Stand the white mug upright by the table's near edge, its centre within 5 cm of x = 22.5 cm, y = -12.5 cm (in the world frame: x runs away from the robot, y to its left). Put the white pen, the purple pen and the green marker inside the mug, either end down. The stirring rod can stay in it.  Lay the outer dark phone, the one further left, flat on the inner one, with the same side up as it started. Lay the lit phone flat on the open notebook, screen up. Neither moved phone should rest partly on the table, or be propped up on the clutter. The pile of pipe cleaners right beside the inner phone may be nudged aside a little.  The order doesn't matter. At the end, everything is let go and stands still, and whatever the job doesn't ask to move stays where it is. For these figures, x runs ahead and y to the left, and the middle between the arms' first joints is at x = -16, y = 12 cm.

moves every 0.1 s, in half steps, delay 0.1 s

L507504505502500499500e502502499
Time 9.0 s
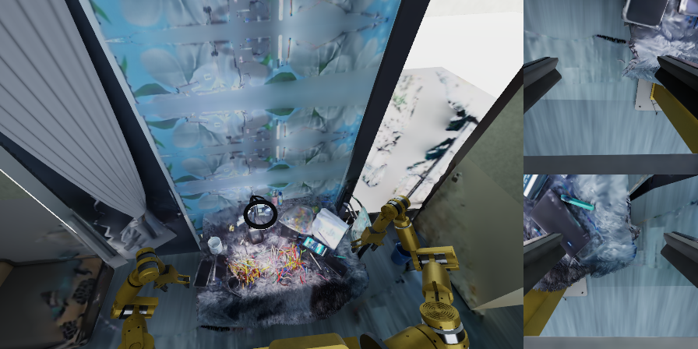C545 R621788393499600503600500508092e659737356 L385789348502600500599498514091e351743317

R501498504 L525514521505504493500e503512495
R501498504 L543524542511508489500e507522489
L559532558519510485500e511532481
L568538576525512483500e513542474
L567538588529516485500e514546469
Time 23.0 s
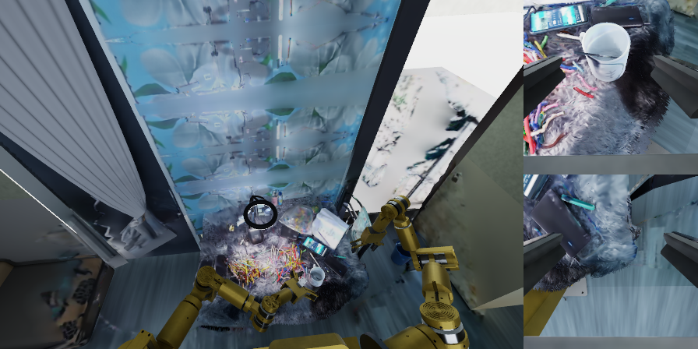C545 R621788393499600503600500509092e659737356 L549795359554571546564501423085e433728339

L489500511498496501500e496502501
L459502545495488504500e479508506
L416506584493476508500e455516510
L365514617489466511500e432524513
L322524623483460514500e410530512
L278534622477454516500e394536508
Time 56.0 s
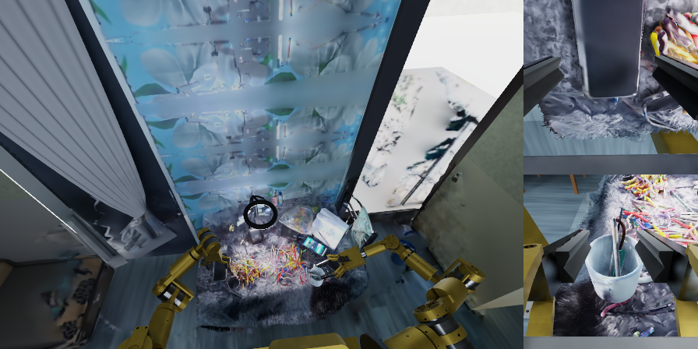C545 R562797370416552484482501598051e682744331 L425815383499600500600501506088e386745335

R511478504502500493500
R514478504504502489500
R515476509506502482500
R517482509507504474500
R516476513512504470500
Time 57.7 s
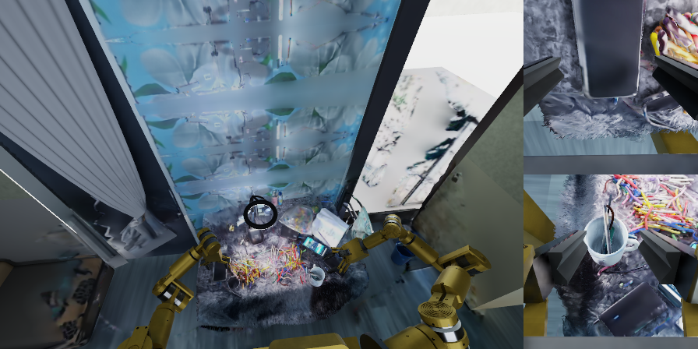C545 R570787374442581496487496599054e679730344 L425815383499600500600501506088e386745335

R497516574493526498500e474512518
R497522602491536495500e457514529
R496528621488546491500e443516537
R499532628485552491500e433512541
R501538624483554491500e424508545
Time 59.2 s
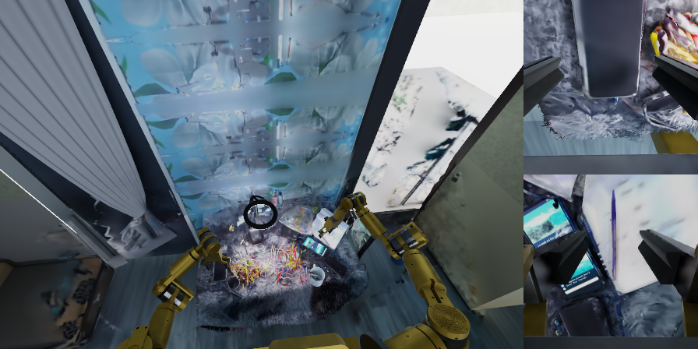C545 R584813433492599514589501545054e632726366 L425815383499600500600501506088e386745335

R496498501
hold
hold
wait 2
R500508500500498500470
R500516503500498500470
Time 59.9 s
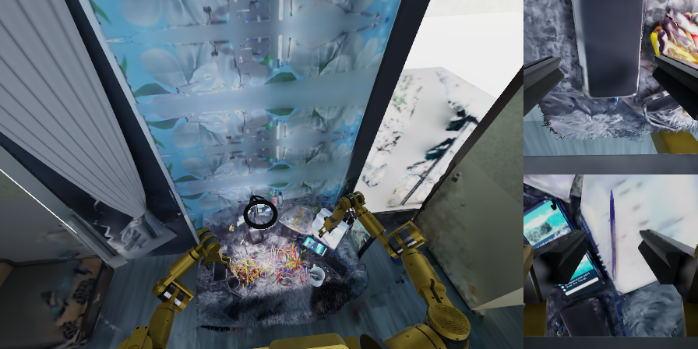C545 R584813433493599514590500544049e631726367 L425815383499600500600501506088e386745335

R500522503500498500480
R498524501
R498528501500498500500
R497528500
R499526498
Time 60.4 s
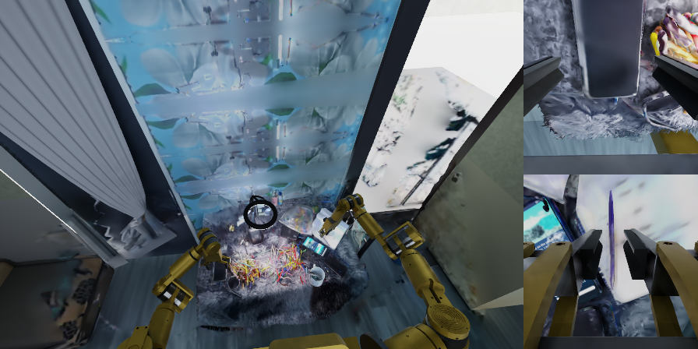C545 R583818434492599514589500546023e630727366 L425815383499600500600501506088e386745335

R500524497
R500522497
R499518498
R500508500500498500477
R500502500500498500477
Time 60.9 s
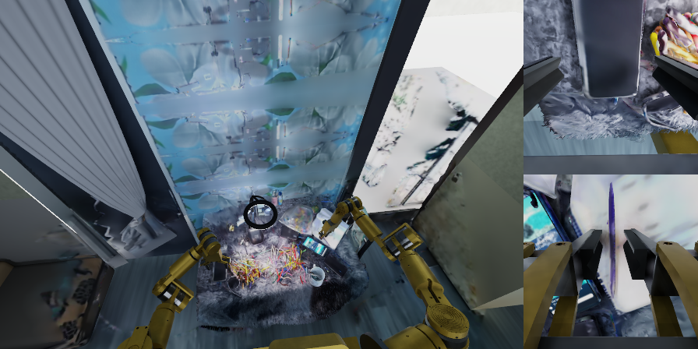C545 R583823434492599514589500546018e629729365 L425815383499600500600501506088e386745335

R500500500500500500488
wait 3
R500492500
R500484500
R500478500500500503496
R499474498499500506496
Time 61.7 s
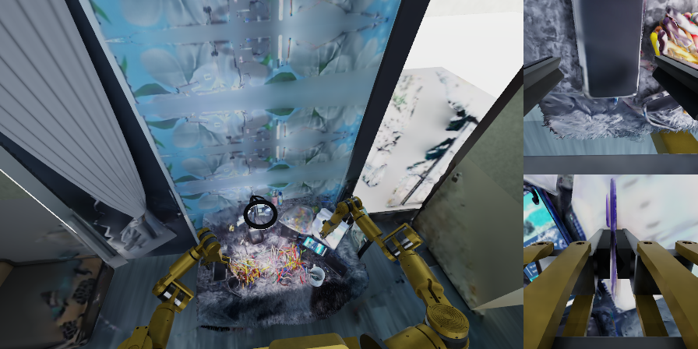C545 R583822433492599513588501547005e629729365 L425815383499600500600501506088e386745335

R502474499501500507496
R500476500499500508496
R503478498499498511496
R500474497500498516496
R505476496498498517496
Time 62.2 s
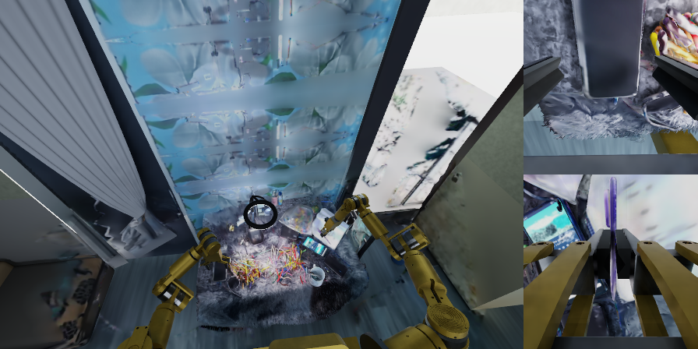C545 R582815433483598513587509548005e636728365 L425815383499600500600501506088e386745335

R503478495499498518496
R501476494499498521496
R505478493499498524496
R505480493498498527496
R505482491497498528496
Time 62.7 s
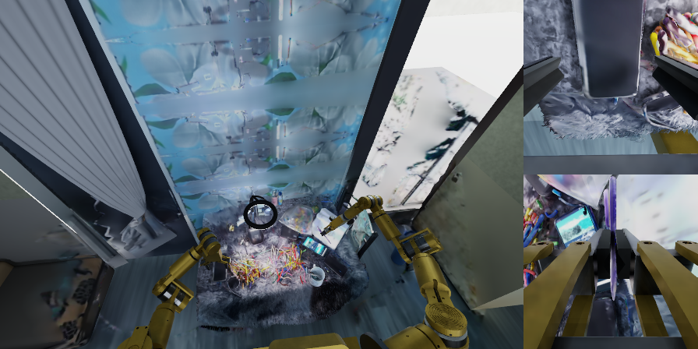C545 R580808431462592510582528551005e647730362 L425815383499600500600501506088e386745335

R504482489497498528496
R504482489498496530496
R503484490497498528496
R504488492495498527496
R501494494497498515496
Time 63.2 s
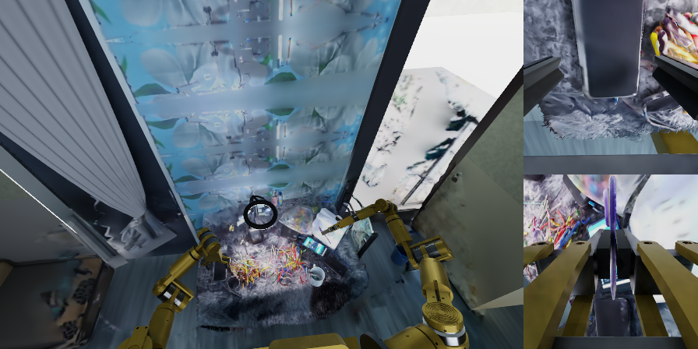C545 R579801429438578507568550553005e655734358 L425815383499600500600501506088e386745335

hold
hold
hold
R500498500503500500496e508504494
R498496501511494501496e517506489
R496496498520486502496e526506485
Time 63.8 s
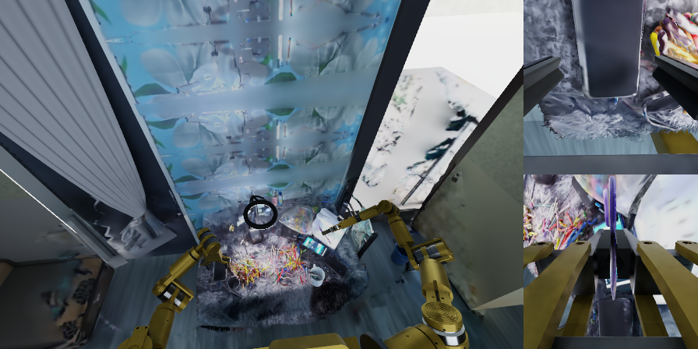C545 R580801428434575507565552554005e657736357 L425815383499600500600501506088e386745335

R492492493527480505496e535508477
R488490484533474507496e545508470
R481488469536468507496e553508463
R476486450539466507496e557504460
R469482432539466510496e562500453
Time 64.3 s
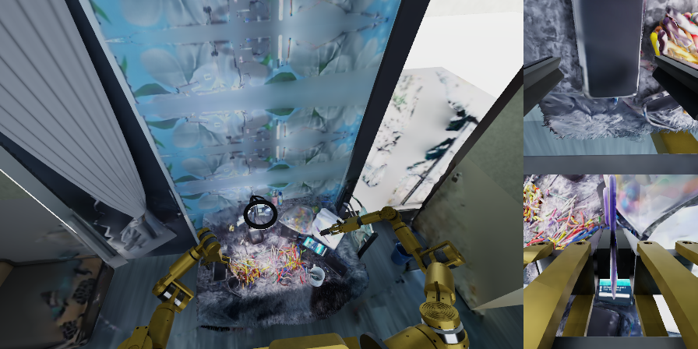C545 R574796425427567512546535582005e666737350 L425815383499600500600501506088e386745335

R466486409536464513496e564494452
R465486398531466514496e560486453
R466484386527468515496e558480454
R470482381521472514496e552476456
R474482380516478513496e551470458
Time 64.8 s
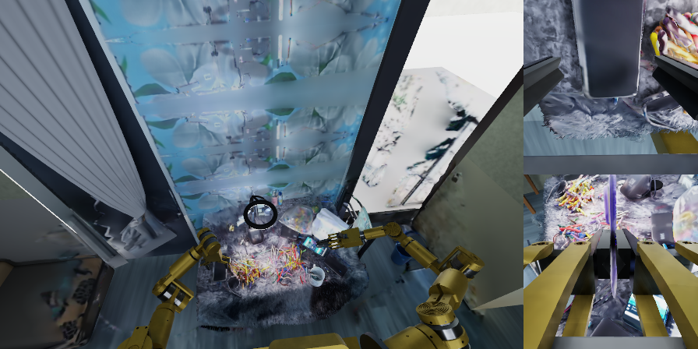C545 R563789401415552507514509599005e681735339 L425815383499600500600501506088e386745335

R480484388511482511496e544468462
R485488397506486511496e536468469
R489488412503490510496e532470472
R494492428501494507496e525472477
R496496447e518478484
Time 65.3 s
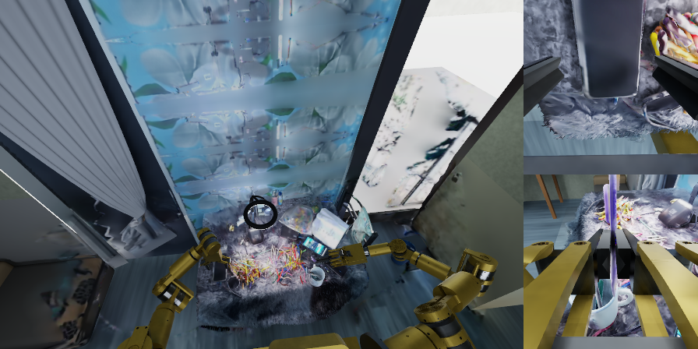C545 R558783376409541500500500600005e691728331 L425815383499600500600501506088e386745335

R500498467498498501496e510488490
R500498484e505494496
R498500494
hold
hold
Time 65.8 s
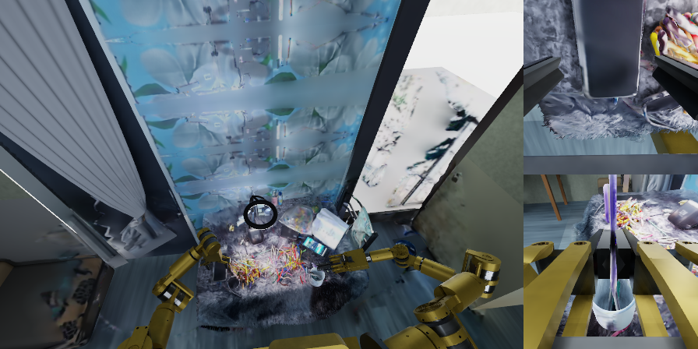C545 R558783370408540498499501600005e693725329 L425815383499600500600501506088e386745335

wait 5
R500510500
R500520500
R499524498
R497526500
R497528500
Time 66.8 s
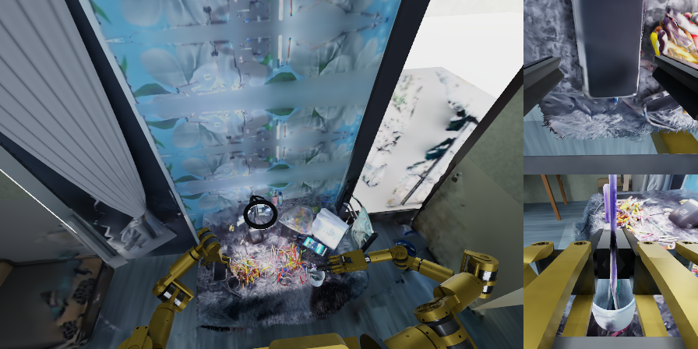C545 R558786370408540499499500600005e692727329 L425815383499600500600501506088e386745335

R499528498
R500528497
R502528499
R502528499e494530489
R502528499e494530489
